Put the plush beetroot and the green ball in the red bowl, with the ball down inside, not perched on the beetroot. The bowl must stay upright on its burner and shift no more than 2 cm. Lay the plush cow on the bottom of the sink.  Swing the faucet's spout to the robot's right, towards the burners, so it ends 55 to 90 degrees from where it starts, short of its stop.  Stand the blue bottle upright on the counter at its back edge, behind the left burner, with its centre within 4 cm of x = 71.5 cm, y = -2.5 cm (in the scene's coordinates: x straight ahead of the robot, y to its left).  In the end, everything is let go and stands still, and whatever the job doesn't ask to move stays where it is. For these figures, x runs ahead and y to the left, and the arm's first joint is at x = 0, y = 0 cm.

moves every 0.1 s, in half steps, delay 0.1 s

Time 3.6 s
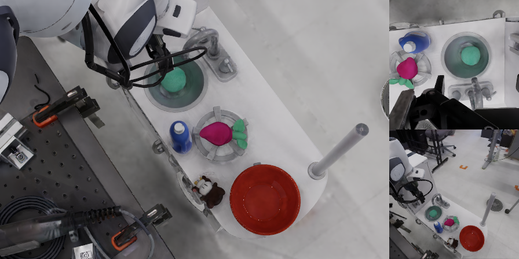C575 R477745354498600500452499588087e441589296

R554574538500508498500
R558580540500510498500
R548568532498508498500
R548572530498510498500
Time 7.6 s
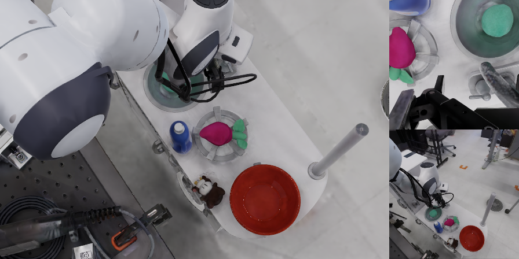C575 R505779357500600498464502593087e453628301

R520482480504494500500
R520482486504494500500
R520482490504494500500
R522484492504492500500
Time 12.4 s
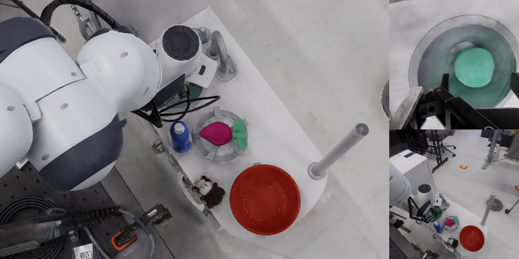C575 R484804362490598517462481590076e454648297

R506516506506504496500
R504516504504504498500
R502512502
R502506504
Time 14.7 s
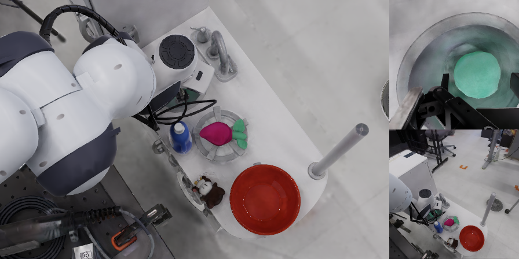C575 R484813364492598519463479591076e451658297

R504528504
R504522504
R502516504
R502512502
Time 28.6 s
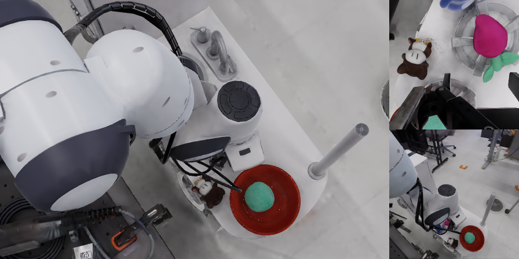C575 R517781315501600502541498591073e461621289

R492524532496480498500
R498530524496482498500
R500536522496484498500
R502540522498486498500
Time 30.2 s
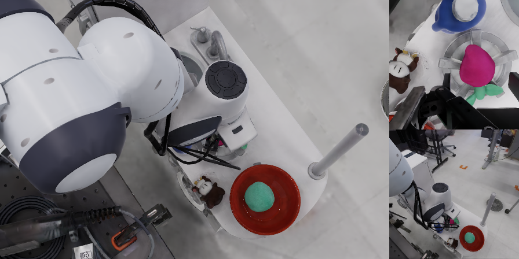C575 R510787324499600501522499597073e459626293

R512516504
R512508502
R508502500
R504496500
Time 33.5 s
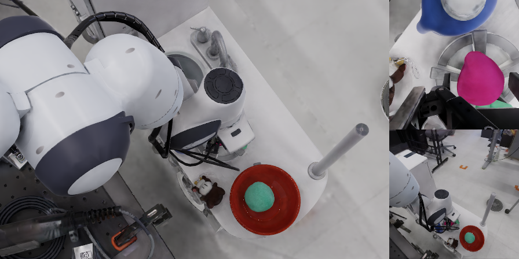C575 R511800325500600500522500598073e458640294

hold
hold
hold
hold
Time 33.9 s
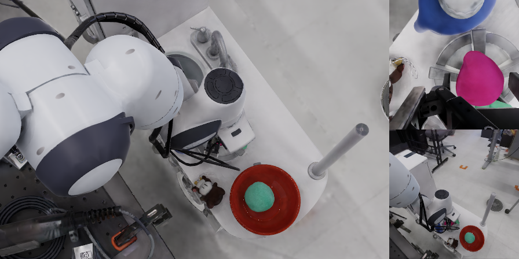C575 R512800325500600500522500598073e458641294

hold
R498498500500500500460
R498498500500500500460
R498498500500500500460
R498498500500500500460
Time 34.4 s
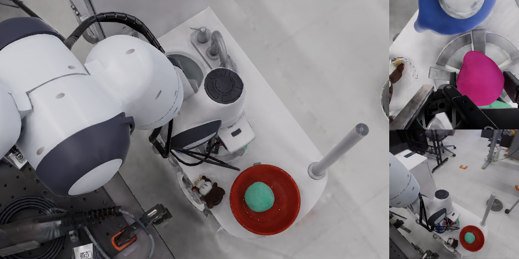C575 R512800325500600500522500598050e458641294

R498498500500500500460
R498498500500500500460
R498498500500500500460
R498498500500500500460
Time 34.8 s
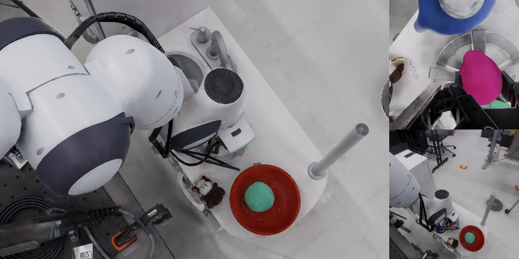C575 R512800325500600500522500598048e458640294

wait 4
R508458488498502502490
R516418476498504502490
R516420476
R508436478
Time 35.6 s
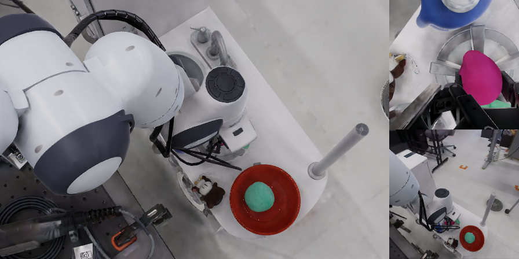C575 R514795324501600500523500597048e458637294

R496462482
R490484484
R490494488
R494496490
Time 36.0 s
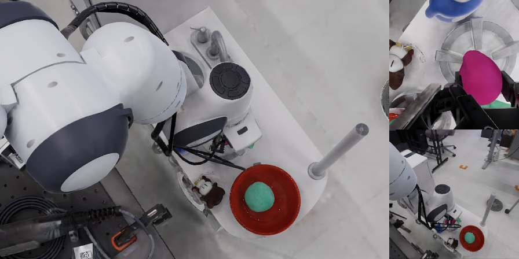C575 R514791323501600499523500597048e458631294

R498494494
R500494496
R502494500
hold
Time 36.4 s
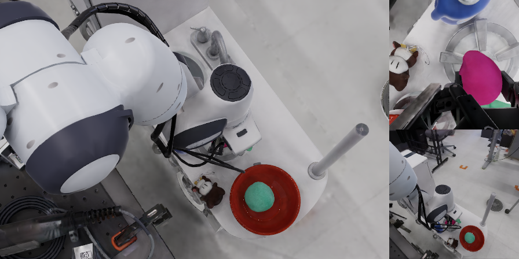C575 R514790322500600499524501597048e459631294

hold
hold
R498502502
R498502502
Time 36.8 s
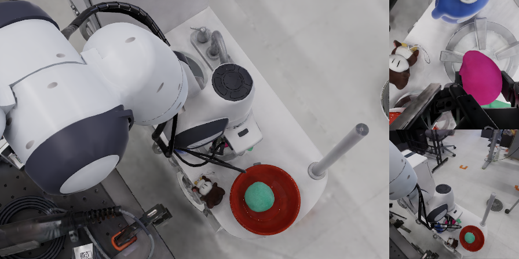C575 R514790322499600499524501597048e459630294

hold
hold
hold
hold
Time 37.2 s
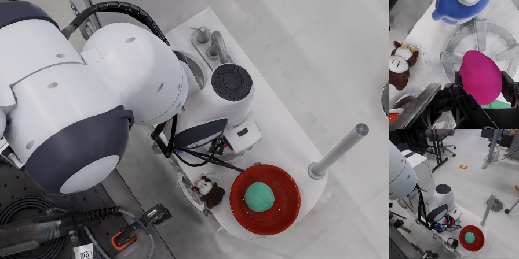C575 R514790322499600499523501597048e459629293

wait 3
R522474476496498492490
R542446450492494484490
R558440428490492480490
R562440416488492478490
R558450418486490480490
R556462420486490480490
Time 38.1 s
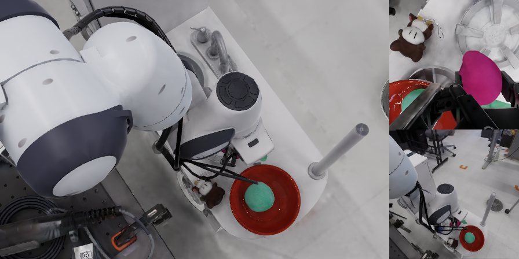C575 R522783313506600496522503598048e459625292

R556468424486490478490
R558472426488488478490
R560476428488488478490
R562478428488488478490
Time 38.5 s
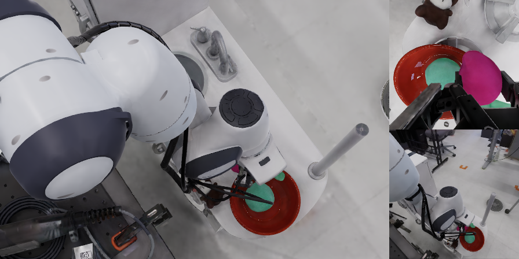C575 R530779300515598491519506598048e460623291

R564480430488488480490
R566492430488488478490
R566506432488486478490
R562520438488486480490
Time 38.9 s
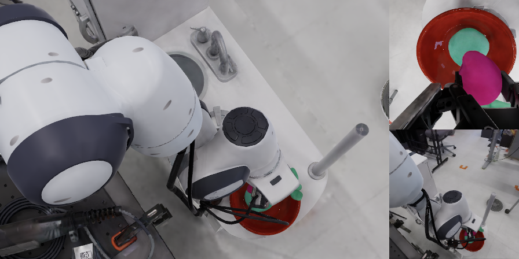C575 R540776287524596486517510598048e461624290

R550524456492488482490
R544538478494490486490
R538546494496490488490
R536550504498490490490
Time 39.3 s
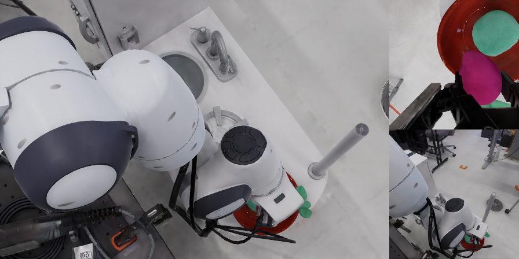C575 R543779279528594483515513598048e462628289

R536548506498492490490
R534544504498492490490
R534536504498492490490
R532532506500494490490
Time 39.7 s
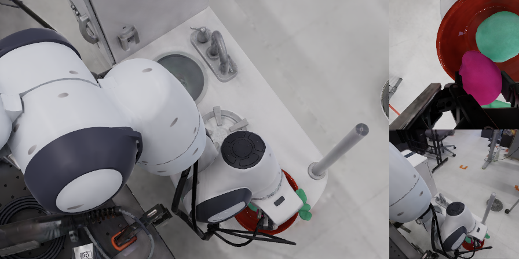C575 R544784278529594482514514598048e462633288

R532530508500494490490
R532530508500494490490
R530528508500494490490
R528522508500494490490
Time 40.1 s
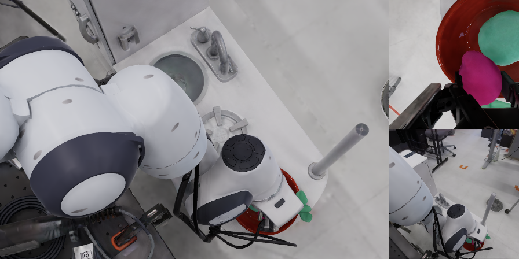C575 R545787278529594482514514598048e462637288

R526516510500494490490
R524512510500496490490
R524510510500496490490
R522508512500496492490
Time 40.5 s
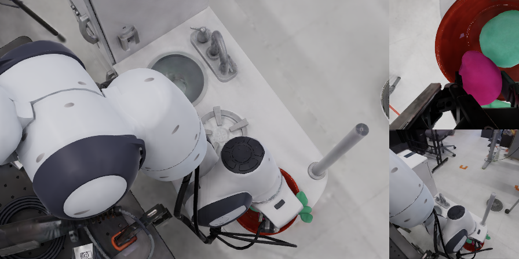C575 R545788278530594482513514598048e462639288

R518510510500496492490
R512508508
R506506506
hold
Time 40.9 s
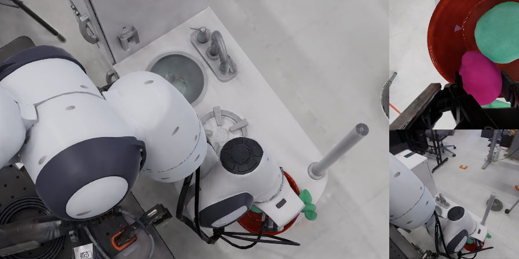C575 R548789279534593483512513598048e462641288

hold
R498496500
R498496498
R498496496
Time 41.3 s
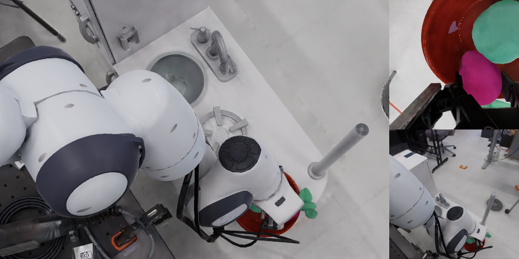C575 R548789279535592483512514598048e461642288

R498496496
R498496498
R496496498
R496496498
R496496498
R496496498500502502517
R496496498500502502517
R496496498500502502517
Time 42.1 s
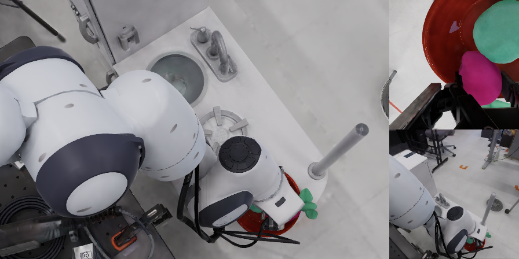C575 R548789279535592483512514598053e461642288

R496496498500500502511
R496498500
R496498500
hold
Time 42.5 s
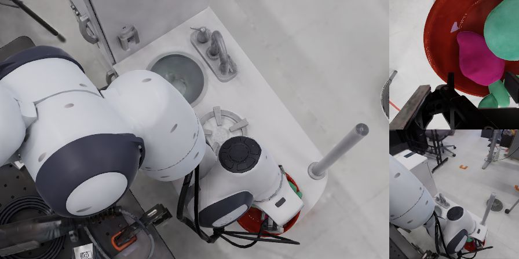C575 R548789279535592483512514598064e461642288

hold
hold
hold
hold
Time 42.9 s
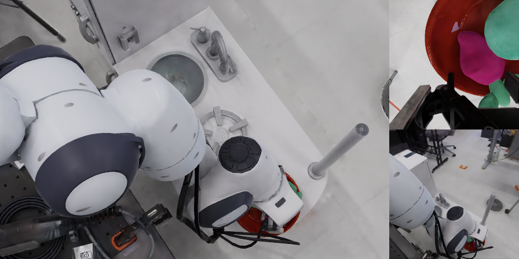C575 R548789279534592483512514598064e461640288

hold
R486462508500504504500
R474422512502506504500
R446420522504516510500
R422430530506524516500
R410452532506528518500
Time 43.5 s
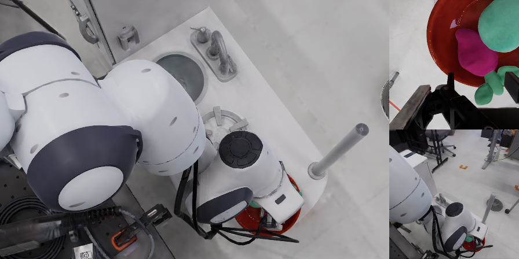C575 R545782281532593483515512598064e461634289

R402476532506532518500
R400492530506534518500
R408502524506534516500
R412510524506536516500
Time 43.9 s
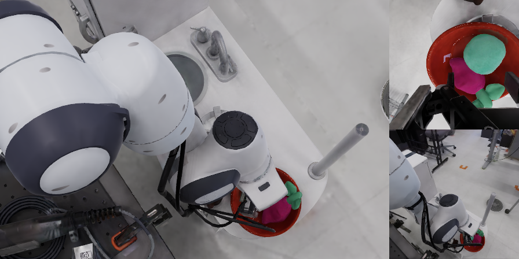C575 R530779288519597484528511595064e459623293

R414514524506536516500
R424514522506534516500
R424522524506536516500
R428526522506536514500
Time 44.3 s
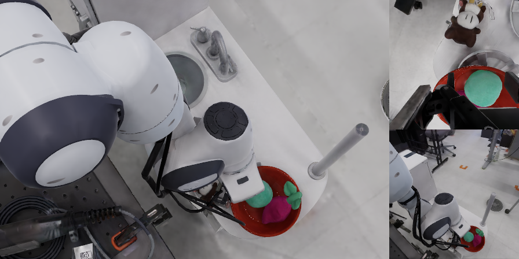C575 R517781292507599485541511591064e458621294

R434528520506536514500
R454522510504528510500
R472528502504524508500
R484534496502522506500
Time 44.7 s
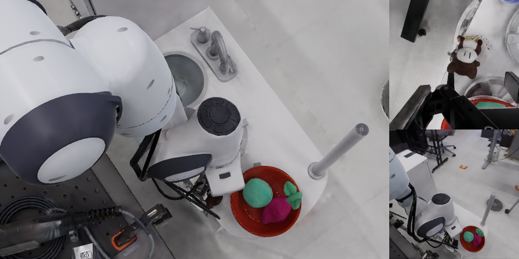C575 R508784296499599487549511586064e457620294

R490540492502520504500
R494544492502518504500
R498546494502516502500
R502546496502516502500
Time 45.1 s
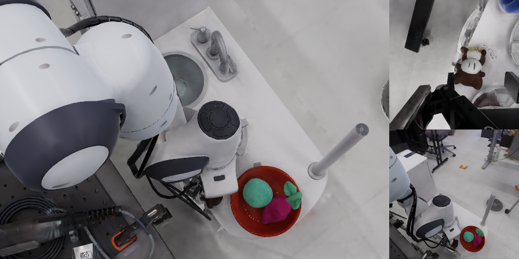C575 R504787296495599489554512583064e458621293

R506546498502514502500
R508544498502514502500
R508544498500514500500
R510542498500514500500
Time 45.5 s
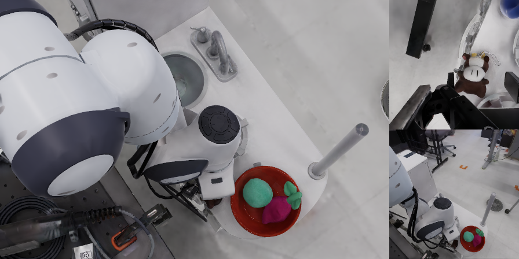C575 R503789296493599490556513582064e459623292

R512536498500512500500
R512532498500510498500
R514528496500510498500
R514526496500508498500
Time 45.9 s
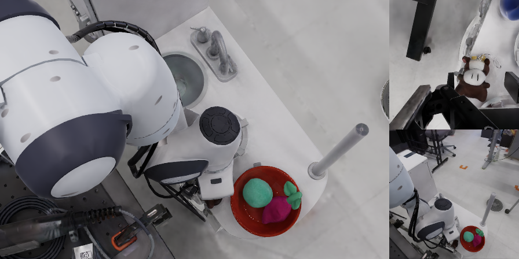C575 R502791296492599490557513581064e459625292

R514526494500508498500
R512524496500506498500
R510518496
R508510498
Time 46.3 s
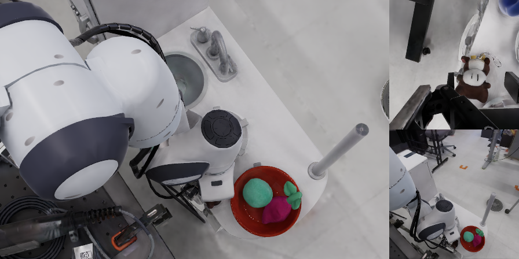C575 R503793296492599491560512579064e460627292

R506502500
R504496500
R500494498
R498494496
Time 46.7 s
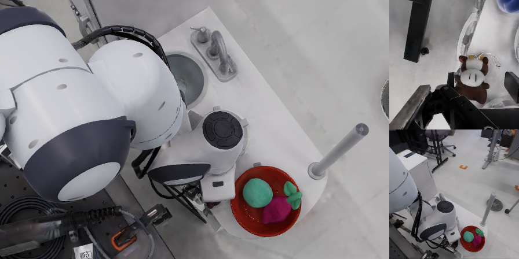C575 R504795296493599491561512579064e460629292

R498494496
R498494496
R496494498
R496494498
R496494498
R496494498
R496512498498500500493
R494528496498500500493
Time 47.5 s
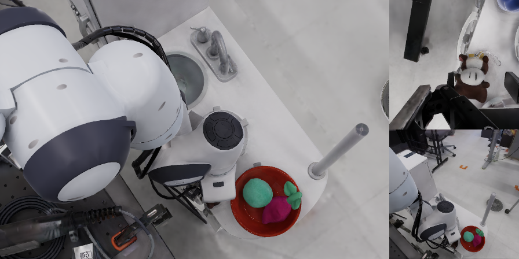C575 R504795295493599491561512579063e460629292

R494538496498500500495
R498546496
R502548498
R508546502
